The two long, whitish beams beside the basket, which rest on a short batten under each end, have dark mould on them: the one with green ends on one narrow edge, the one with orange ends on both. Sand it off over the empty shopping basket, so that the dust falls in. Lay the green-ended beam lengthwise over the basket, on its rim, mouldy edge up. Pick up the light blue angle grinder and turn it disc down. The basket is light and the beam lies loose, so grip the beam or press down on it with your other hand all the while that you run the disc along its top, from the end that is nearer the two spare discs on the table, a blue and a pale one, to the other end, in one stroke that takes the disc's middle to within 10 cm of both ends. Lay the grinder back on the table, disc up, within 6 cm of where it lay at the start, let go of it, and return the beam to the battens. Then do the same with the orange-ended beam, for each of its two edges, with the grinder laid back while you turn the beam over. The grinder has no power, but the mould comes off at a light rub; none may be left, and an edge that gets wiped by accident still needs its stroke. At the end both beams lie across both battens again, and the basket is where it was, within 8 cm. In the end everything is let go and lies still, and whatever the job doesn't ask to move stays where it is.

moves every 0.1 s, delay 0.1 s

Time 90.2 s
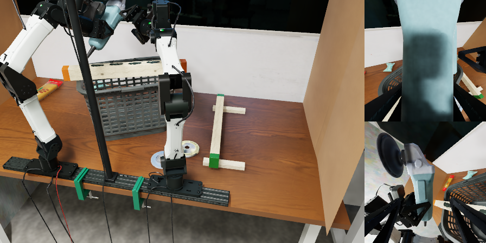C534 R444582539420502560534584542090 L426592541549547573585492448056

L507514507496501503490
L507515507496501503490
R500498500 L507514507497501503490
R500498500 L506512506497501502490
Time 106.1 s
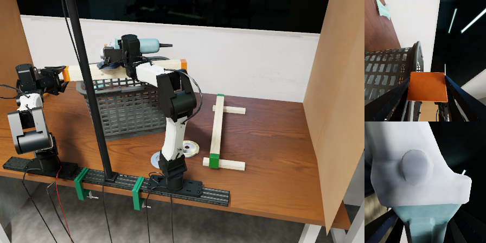C534 R437612552473499596498400499062 L378635540548500588498400501054

R443544495493498485490
R444544494494498485490
R444544493494498484490
R450545494494498484490
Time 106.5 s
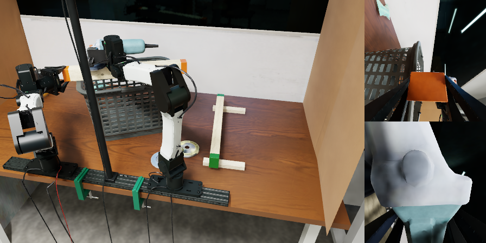C534 R423612550473499596497400498062 L378635540548500588499400501054

R454545494494498484490
R463545495494498484490
R470545497494498484490
R479533497496498488490
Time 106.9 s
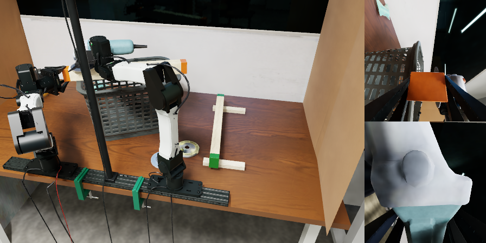C534 R412612548474499596497400498062 L378635540548500588499400501054

R484522496498498491490
R490509495499497495490
R493496494501497498490
R497483494502497500490
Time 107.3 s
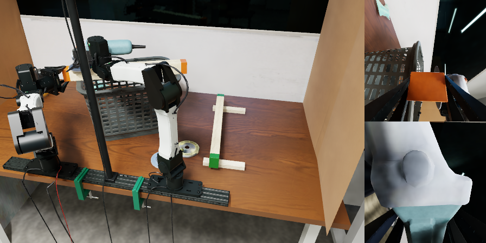C534 R411612547474499597497400498062 L378635540548500588499400501054

R502471494503497502490
R504462494503497502490
R507455495504497504490
R507454494505498505490
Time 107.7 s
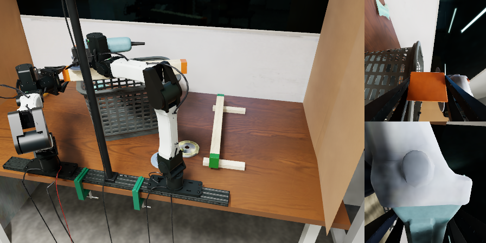C534 R411609547472502596493400500062 L378635540548500588499400500054

R507458495505499505490
R508470496504500504490
R507481497503500503490
R506489498
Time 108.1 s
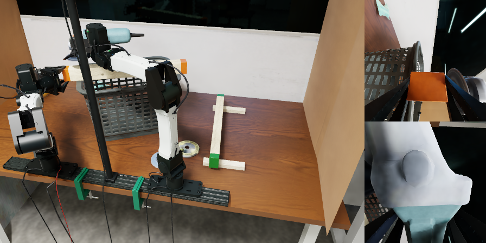C534 R411600546471498596496400497062 L378635540548500588499400500054

R506491498
R506490498
R506490498
R506490498
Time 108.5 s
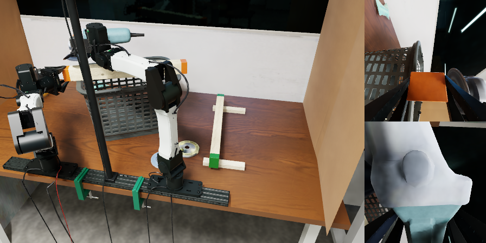C534 R411600546471498596496400497062 L378635539548500588499400500054

R505490498
R504491497
R503491496
R502491496
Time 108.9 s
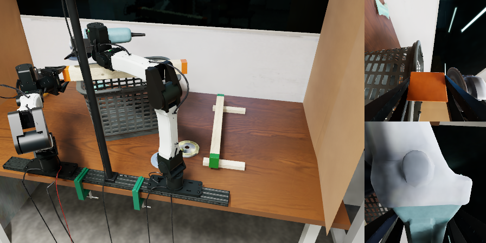C534 R412600547472498596496400497062 L378635539549500587499400500054

R503491496
R503492496
R503492496
R503493496
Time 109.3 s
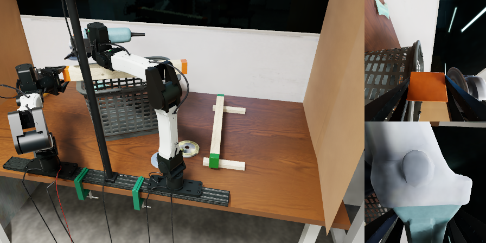C534 R411599547471498596496400497062 L378635539549500587499400500054

R503493497
R503495497
R501497498
hold
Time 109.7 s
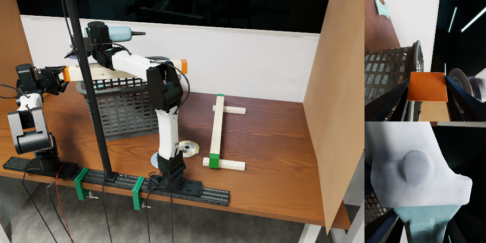C534 R412597546471496596498400496062 L378635539549500587499400500054

R499502501
R499503501
R498504501
R498503501
R499503502
R499503502
R499503502
R499503501
R501497502494499506490
R504492504488498513490
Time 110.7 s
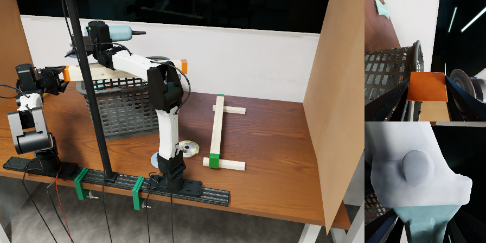C534 R413597546471497596498400496062 L378635539549500587499400500054

R507482504483497524490 L499499501500500500514
R509474506481497533490 L499500501500500500513
R508473508479498539490 L494499502500497500530
R505480511476497542490 L480498508501489501519
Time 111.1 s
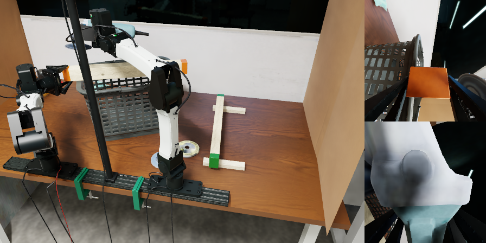C534 R417589543468508594514402513062 L381635538554500584497400502071

R500493512473496542490 L468497511501483501511
R494506514470494541490 L458497514502478502500
R490516515468493540490 L450491515502474502500
R487519516467492540490 L447484516502472502500
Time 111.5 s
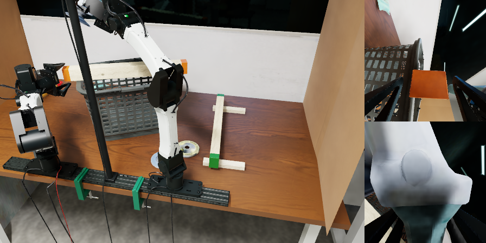C534 R425575541462512592552421532062 L377635539550501587496400503086

R487521515466492540490 L450471514503473503500
R489521514467492541490 L454463512502475503500
R490523514466493541490 L462452509503479503500
R491526514465492540490 L468445507503482504500
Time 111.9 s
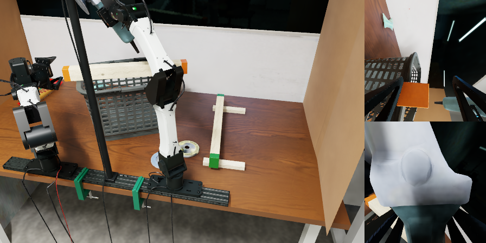C534 R428571540450516585574457552062 L369628542537501593495400503086

R493528513465492540490 L486445503504488512500
R494531513465492540490 L501448499506493520500
R496538511464491540490 L517453496509498531500
R498545509462490539490 L527455494511502538500
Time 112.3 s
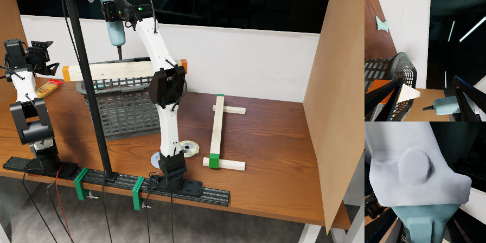C534 R430571543440513579580505560062 L372612541538505592502400505086

R500548508462489538490 L532458491514504544500
R501550507463489538490 L533459490517505547500
R502551507464489537490 L531466491518505549500
R503553506465489535490 L528469492520505550500
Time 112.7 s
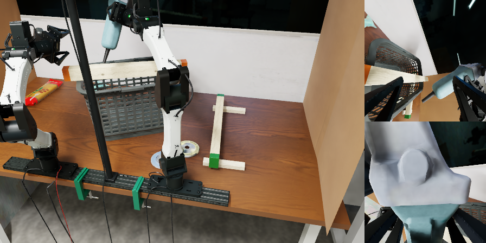C534 R433575545430504572563551559062 L391598532556513582535407491086

R503552506468490531490 L524473493522505550500
R504551506471491527490 L522474495523505549500
R501545506477494517490 L519478497524504547500
R499538505482496508490 L517480501524503546500
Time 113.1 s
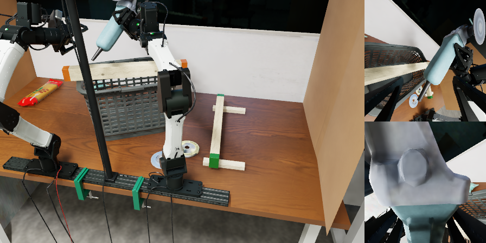C534 R436581545425493566536580549061 L409590522568527568564431465086

R498532505488498502490 L514486505524501545500
R499527505492499500490 L514489509524500543500
R500526506494500498490 L512500517522497540500
R500527507495500498490 L512508524520494537500
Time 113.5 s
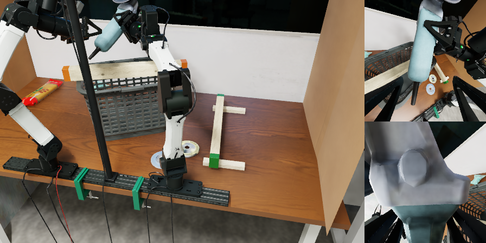C534 R435583545423494564528586543061 L423587515567545559574467441086

R500526508495501497490 L500506526517491527500
R500523508495501498490 L490498525515489516500
R500514506497501498490 L483493521512488509500
R500507505 L483493517510490506500
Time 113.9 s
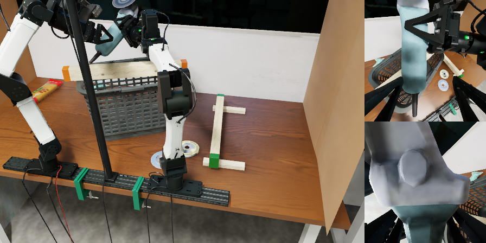C534 R435588545423497564529587539061 L428591517558554561577490437086

R501502504 L485495516508490506500
R500502503 L487497516508491506500
R500502503 L488497515507492505500
R500502503 L490498512505493504500
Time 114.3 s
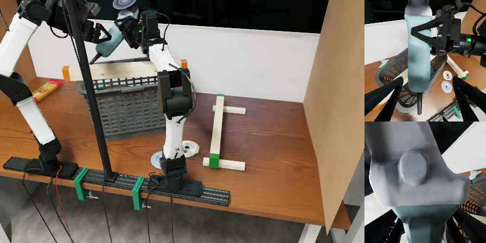C534 R436589545423498564530587539061 L427590519554553565579494439086

R500502503 L494499509503495502500
R500502503 L496499507502496501500
R500501503 L497500505501497500500
R499502503 L498501503
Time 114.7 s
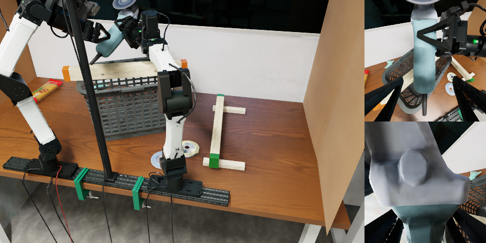C534 R436589545423498564530587539061 L425589521551552569581499442086

R500501502 L499502501
R499501502 L500503500
R499501502 L501503500
R499501502 L501502500
